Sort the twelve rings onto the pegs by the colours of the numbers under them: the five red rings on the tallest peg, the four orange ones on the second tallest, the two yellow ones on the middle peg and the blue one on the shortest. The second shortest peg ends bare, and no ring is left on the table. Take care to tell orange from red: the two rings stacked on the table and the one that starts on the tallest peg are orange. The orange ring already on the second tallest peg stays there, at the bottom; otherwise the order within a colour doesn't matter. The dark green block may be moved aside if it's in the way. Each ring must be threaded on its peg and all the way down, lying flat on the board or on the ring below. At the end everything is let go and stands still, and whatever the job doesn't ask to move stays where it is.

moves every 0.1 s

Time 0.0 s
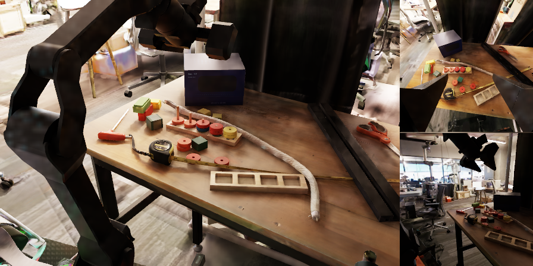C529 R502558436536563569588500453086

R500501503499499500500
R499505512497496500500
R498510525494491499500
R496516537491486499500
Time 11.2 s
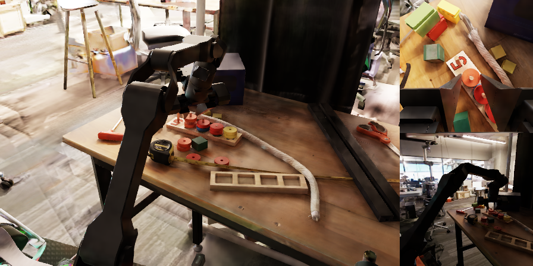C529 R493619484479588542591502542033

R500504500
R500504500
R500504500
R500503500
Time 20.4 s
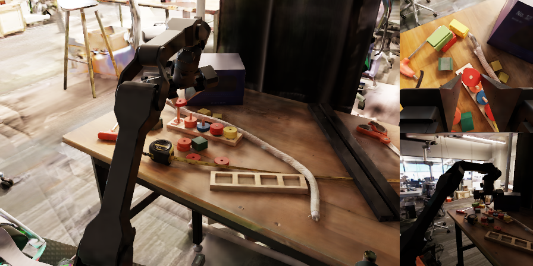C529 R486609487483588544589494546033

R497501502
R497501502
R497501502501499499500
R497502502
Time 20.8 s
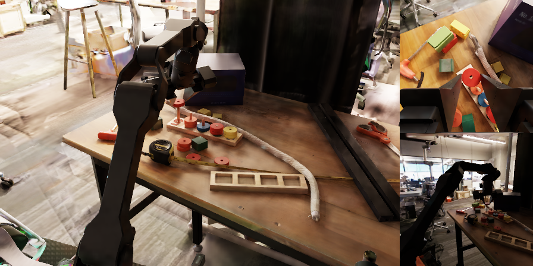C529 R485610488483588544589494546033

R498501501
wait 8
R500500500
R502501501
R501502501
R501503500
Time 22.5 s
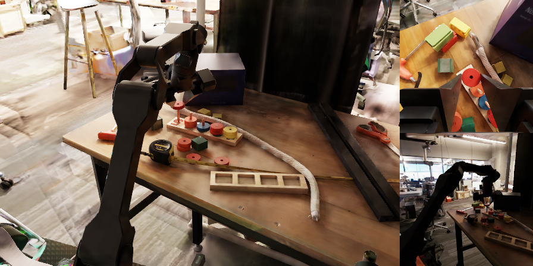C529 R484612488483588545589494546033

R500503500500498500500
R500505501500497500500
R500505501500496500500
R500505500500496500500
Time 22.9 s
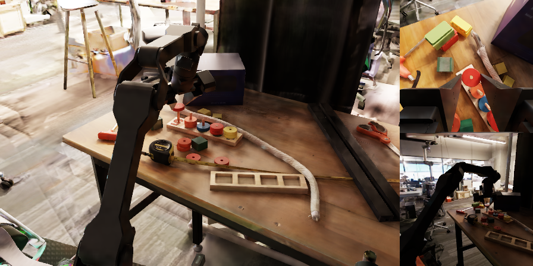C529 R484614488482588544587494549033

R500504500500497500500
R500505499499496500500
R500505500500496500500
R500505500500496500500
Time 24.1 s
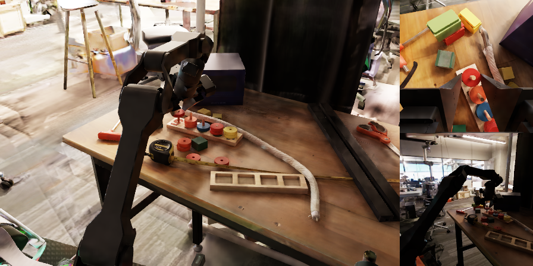C529 R484618488475588541579494562033

R501504500500496500500
R500504500500496500500
R499505501500496500500
R500505500500497500500
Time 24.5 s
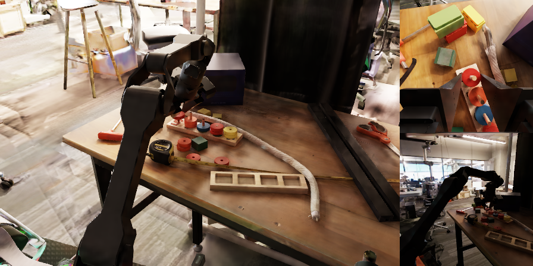C529 R484620488473588539575494566033

R500504500500497500500
R500505500500496500500
R499505500500496500500
R500504501500496500500
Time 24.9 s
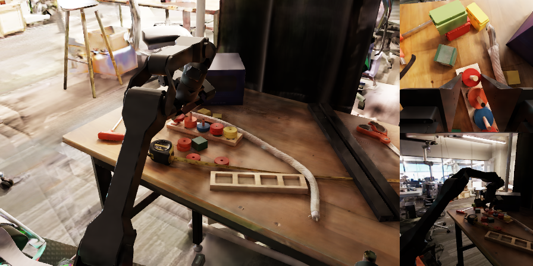C529 R484622488471588538572494569033

R500504501500496500500
R500504500500496500500
R500504500500496500500
R501503500500497500500
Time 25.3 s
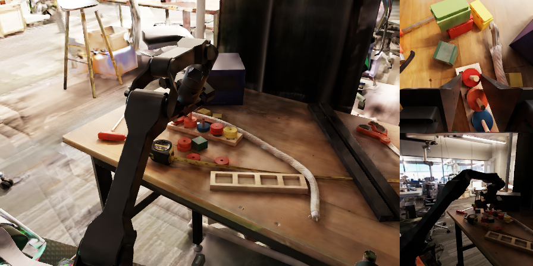C529 R484623488469588536568494573033

R500503500
hold
hold
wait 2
R500500500500500500514
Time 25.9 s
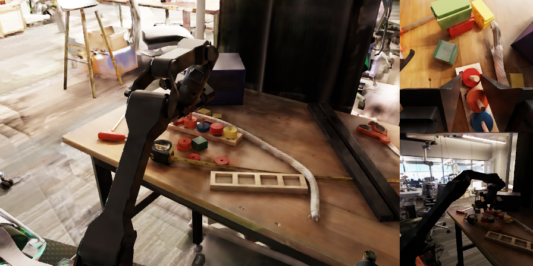C529 R484624488469588536568494573034

R500500500500500500511
R500501500500500500507
hold
R500500500500500500505
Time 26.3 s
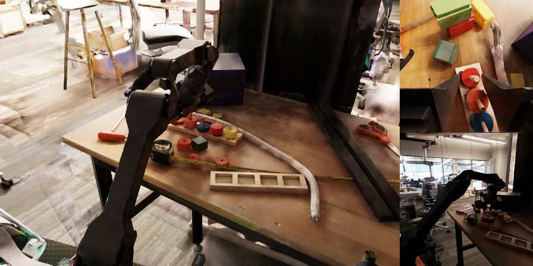C529 R484624488469588536568494573043

hold
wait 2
R500491499500504500500
R501482499500509500500
R506480497500510501500
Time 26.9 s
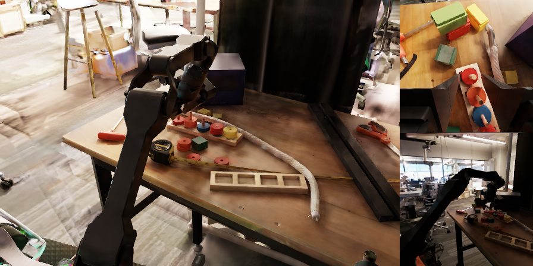C529 R485619488471588538573494568043

R511484495500509501500
R508491496500505500500
R502496498
hold
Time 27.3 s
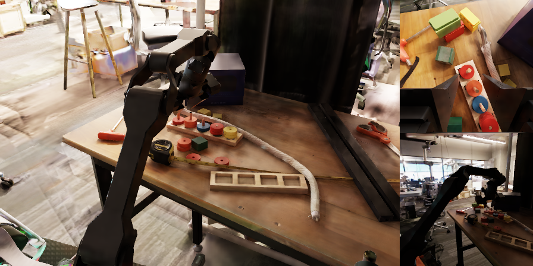C529 R487616487473588540577495564043

hold
hold
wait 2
R516500494499504501500
R551503478498512503500
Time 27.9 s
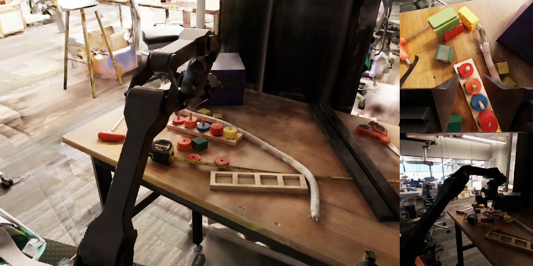C529 R491616485474588540579496561043

R577503462497519504500
R565503463497517504500
R529502482499508502500
R503500497
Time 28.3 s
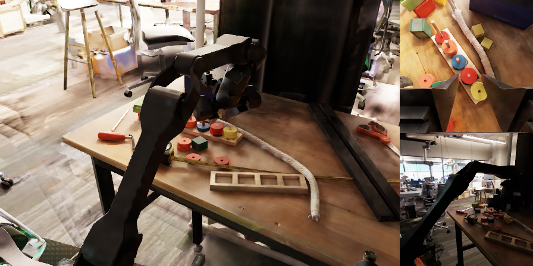C529 R512617474478588542589500546043

R498499501
hold
hold
hold
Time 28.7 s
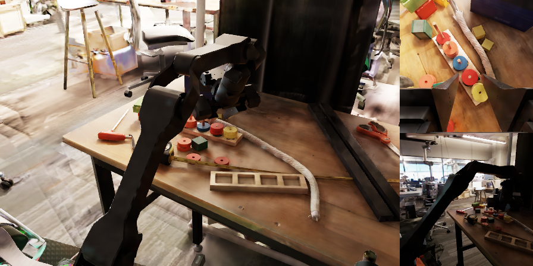C529 R512617474478588542589500546043

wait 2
R500502500
R499503500
R499504500
R500504500
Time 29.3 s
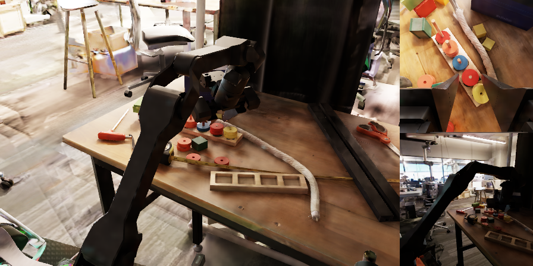C529 R511618474478588542589501546043

R499504500
R500504500
R499504500
R500504500
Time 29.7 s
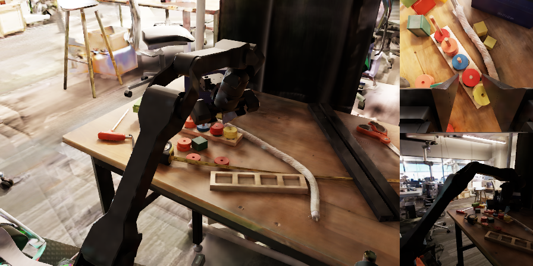C529 R511620474478588542589501546043

R500504500
R500504500
R500503501
hold
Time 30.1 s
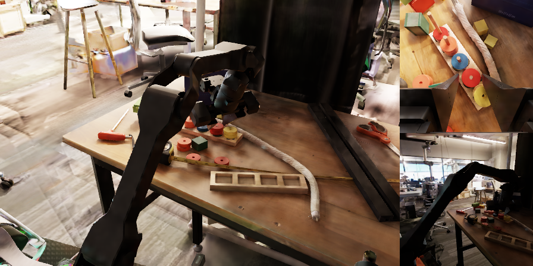C529 R511621474478588542589500546043

hold
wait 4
R500500500500500500483
R499500500500499500483
R500500500500500500493
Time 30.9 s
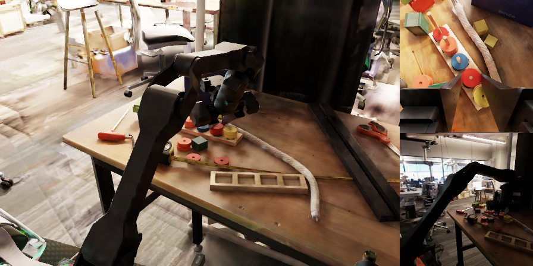C529 R511621474478588542589500546033

R501499500500500500494
R499500500500500501494
R500499501500500500494
R500489499500500500504
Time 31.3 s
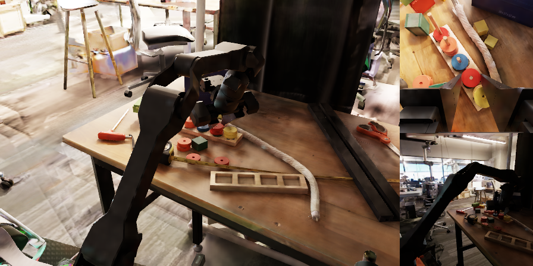C529 R511621474477588542589501546033

R500478499
R500472499500502500500
R500472500500505500500
R500474500500512501500
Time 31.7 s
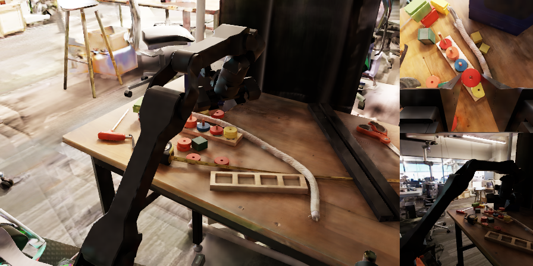C529 R511610474480588543591500542033

R500475500500517501500
R501475500500520500500
R501476499500520500500
R501480499500520501500
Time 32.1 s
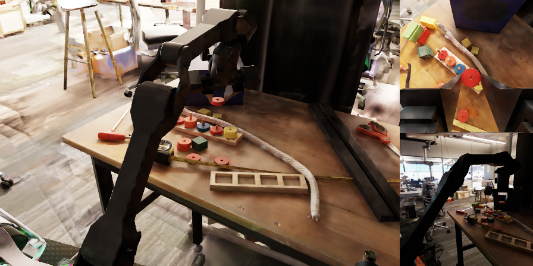C529 R511601474492588546599500516033

R501483499500520501500
R501486500500520501500
R502487500501520500500
R501488500501520500500
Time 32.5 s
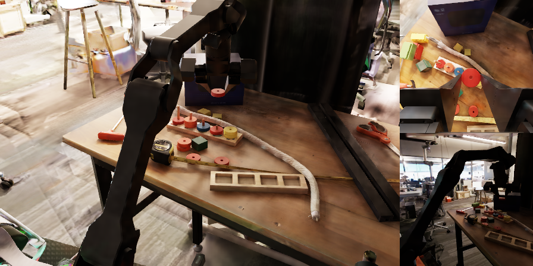C529 R512595475505588547599500488033

R501492499501520500500
R500493499501520500500
R501492499502519500500
R501484500505511499500
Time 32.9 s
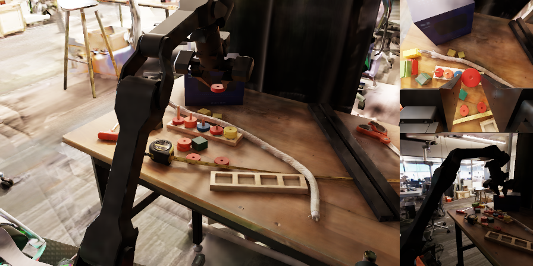C529 R512592475518587546593500463033

R500476500507504498500
R500483500505500498500
R499494500
hold
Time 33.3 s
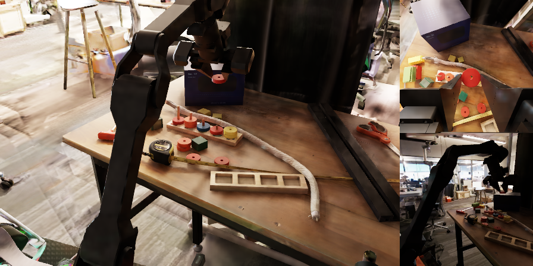C529 R513586475521584550592500462033

hold
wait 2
R497503502499497500500
R488512510498489500500
R475522518496480500500
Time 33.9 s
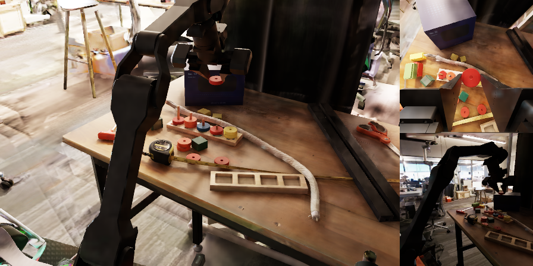C529 R509589477516585551596499471033

R463532524494471500500
R457536525494467499500
R456536523496466499500
R458533519498469500500
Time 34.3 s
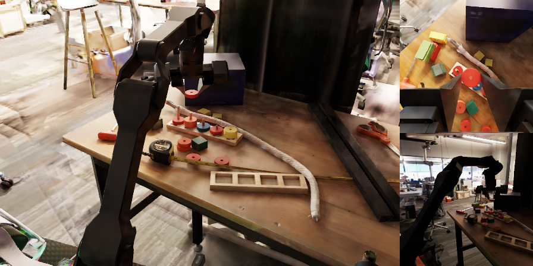C529 R492603486494588547599499515033

R465526514499475501500
R478517508499484501500
R492507503499493500500
R499501500
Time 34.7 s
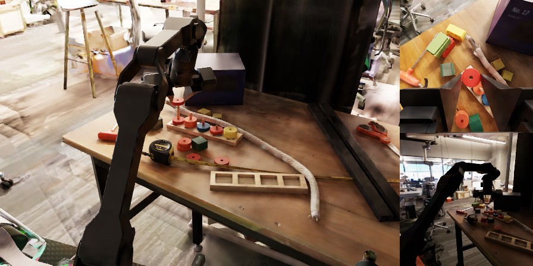C529 R484609489483588544594501535033

hold
hold
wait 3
R500502500
R499504500
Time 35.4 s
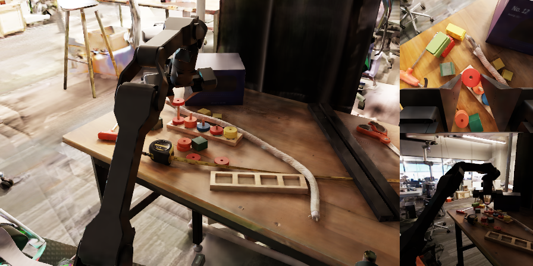C529 R484609488483588544594501535033

R500504500
R500503500
R500503500
R500503500
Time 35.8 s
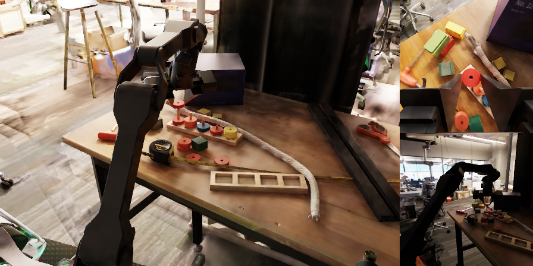C529 R484611488483588544594501535033

R500504500
R499504500
R500504500
R500504500500499500500
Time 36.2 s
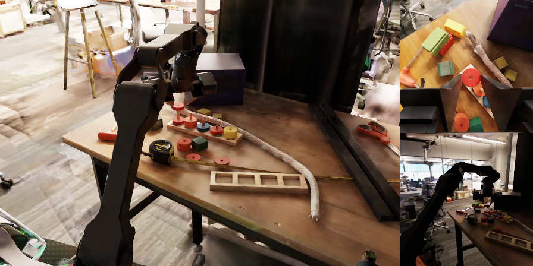C529 R484613488483588544594501535033

R500503500500497500500
R499504500500497500500
R499503501501497500500
R500505500500497500500
